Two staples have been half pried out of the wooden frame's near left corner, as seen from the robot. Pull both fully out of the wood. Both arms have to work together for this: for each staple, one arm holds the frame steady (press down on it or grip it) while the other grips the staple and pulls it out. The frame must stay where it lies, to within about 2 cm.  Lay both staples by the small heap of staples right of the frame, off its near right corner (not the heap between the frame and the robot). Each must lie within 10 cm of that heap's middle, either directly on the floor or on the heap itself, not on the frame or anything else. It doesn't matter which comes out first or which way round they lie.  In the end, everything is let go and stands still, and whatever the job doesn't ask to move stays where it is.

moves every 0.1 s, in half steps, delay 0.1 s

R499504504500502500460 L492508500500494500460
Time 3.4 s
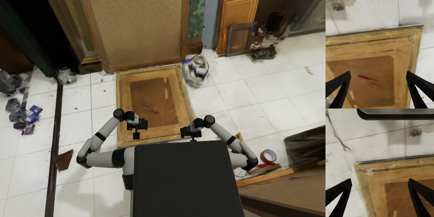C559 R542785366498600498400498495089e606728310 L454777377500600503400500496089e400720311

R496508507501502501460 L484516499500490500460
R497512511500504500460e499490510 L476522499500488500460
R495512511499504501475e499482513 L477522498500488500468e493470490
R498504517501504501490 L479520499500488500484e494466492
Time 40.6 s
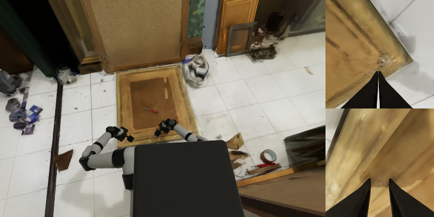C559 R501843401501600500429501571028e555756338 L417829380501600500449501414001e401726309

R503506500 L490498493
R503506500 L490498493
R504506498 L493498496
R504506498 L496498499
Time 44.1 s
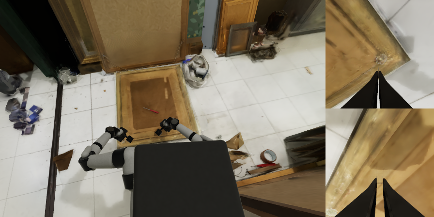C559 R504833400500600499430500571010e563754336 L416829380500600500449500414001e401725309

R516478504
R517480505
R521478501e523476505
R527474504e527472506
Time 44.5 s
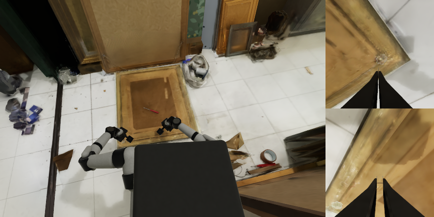C559 R507830399500600499430501571010e567752336 L416829380500600500449500414001e401725309

R528472508
R519476510
R509486508
R503492508
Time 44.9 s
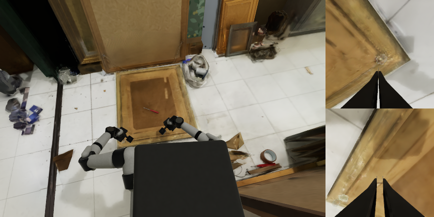C559 R511826399500600499430501571010e572748336 L416829380500600500449500414001e401725309

R500492508
R500492508
R500492508
R500494506
R500498503
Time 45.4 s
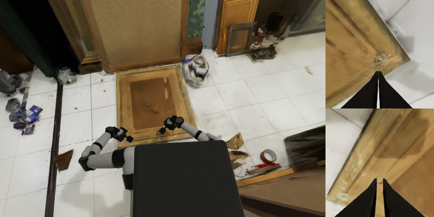C559 R511826399500600500430501571010e572748336 L416829380500600500449500414001e401725309

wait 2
R507504501501498499500e503494503
R530518504503496497500e511482505
R567536503505492491500e523464505
R616556498505490486500e535448503
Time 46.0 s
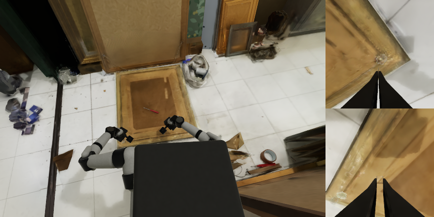C559 R513827400501600502429499570010e573745337 L416829380500600500449500414001e401725309

R656554497507490484500e544434500
R691540503510494484500e548422499
R722520505511498486500e548414493
R742496502511504486500e546412486
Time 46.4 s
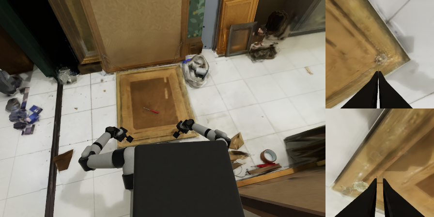C559 R544837399509599508425502566010e581732337 L416829380500600500449500414001e401725309

R743472498512508487500e541416481
R726454492514508488500e536422477
R692446487513508490500e528436477
R644448486508508494500e519450480
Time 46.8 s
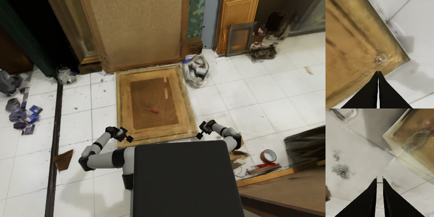C559 R590832398518597517428501570010e589717333 L416829380500600500449500414001e401725309

R586466488506504497500e512470487
R531486494e504488496
R498502493
R494506494
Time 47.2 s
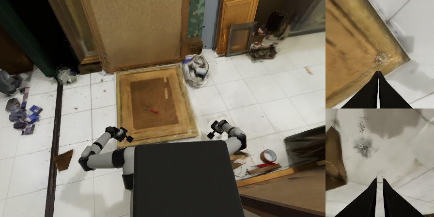C559 R607825396522596520431500572010e591711330 L416829380500600500449500414001e401725309

R494504494
R493504496
R497504494
R496502499
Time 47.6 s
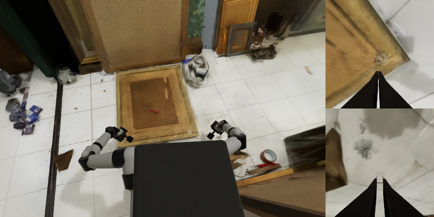C559 R606826396521596520431501572010e591711330 L416829380500600500449500414001e401725309

hold
hold
hold
hold
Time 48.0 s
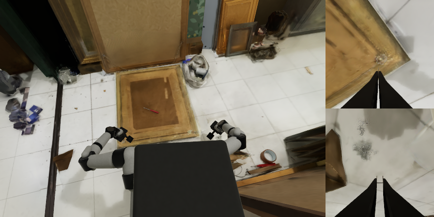C559 R606826396521596520430500572010e591711331 L416829380500600500449500414001e401726309

L520508508504504498499e504510504
L580528527511510491499e516534515
L661546549519520483499e536568529
L742550560529528473499e557594538
L783534560535528467499e573602539
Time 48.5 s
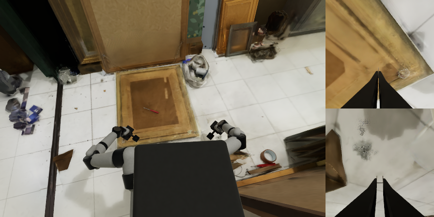C559 R606826396521596519430500572010e591711331 L434834387506599510443512419001e406733313

L795500559537526464499e584596536
L776468554539522462499e586582532
L726452539533518468499e574560524
L639464520521510481499e550536514
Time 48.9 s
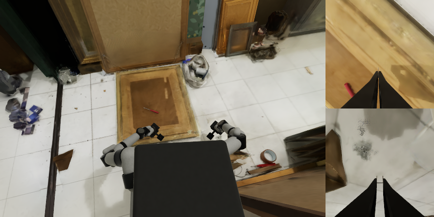C559 R606826396521596519430500572010e591711331 L489832398532589531437545437001e420749320

L555486509508502491499e521516504
L509500503
L499504499
L499504499
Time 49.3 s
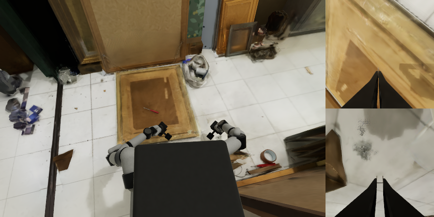C559 R606826396521596519430500572010e591711331 L501829400539585535438553442001e426753321

L497506500
L499506499
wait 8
R500512500 L499504501
R500524500 L500508500
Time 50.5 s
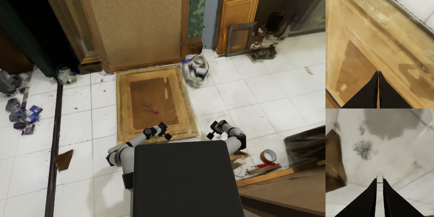C559 R606826396521596520430501572010e591711331 L501830400539585536438553442001e426754321

R494532500 L501512499
R490538499 L507510498
R492532503 L507508498
R494530503 L506504497
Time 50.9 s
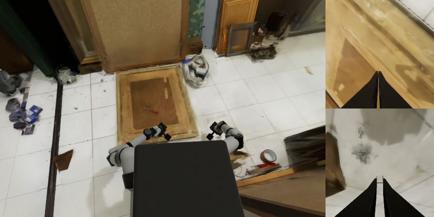C559 R606831396521596519430501572010e589715332 L500832400538585536439552441001e426754321

R496530502 L507500496
R494534500 L507498498
R492536500 L506498497
R492532500 L506498497
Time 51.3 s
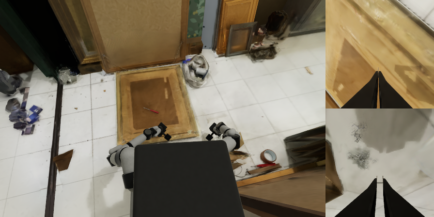C559 R606837397522596520431501572010e587720334 L500832400538585536439552441001e427755321

R490532499 L507504496
R493532499 L506508497
R493534499 L504512498
R491534497 L501512499
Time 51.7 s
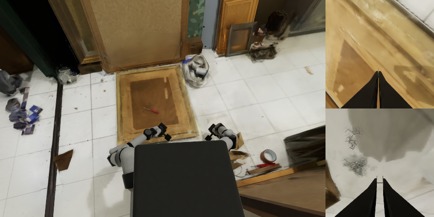C559 R606842397522596520430501572010e584725336 L501833400538585536438553441001e427755321

R490532499 L503510500
R491528497 L503516500
R493524499 L504524498
R494518497 L503524497
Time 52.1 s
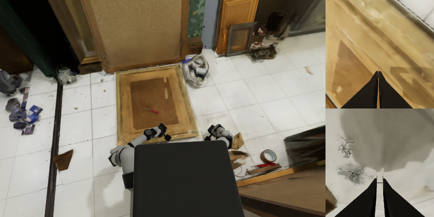C559 R605847397521596520430501572010e581730337 L500836400538585536438553441001e429756321

R496514499 L504518496
R496510499 L506508500
R497508497 L506504500
R497506497499500501519 L504502498500502500514
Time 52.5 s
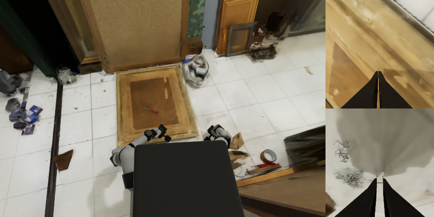C559 R605849397521596519430501572010e579732338 L501840400538585536438552441001e430757321

R499504499499500501519 L501500499500502500514
R497504500501500501511 L501500499500500500511
R496504499
R499504499
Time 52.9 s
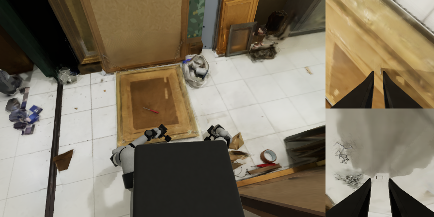C559 R605849397521596519430501571027e579733338 L501840400538585536438552441014e431757321

hold
hold
R504486501 L497490500
R501474501 L493480499
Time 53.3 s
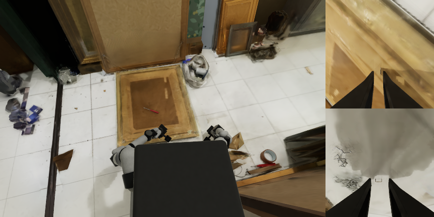C559 R604850397520596519430500571027e579732338 L501840400538585536438553442014e430757321

R503468500 L489472500
R513462507 L484476502
R509464503 L480478503
R500466500 L479478502
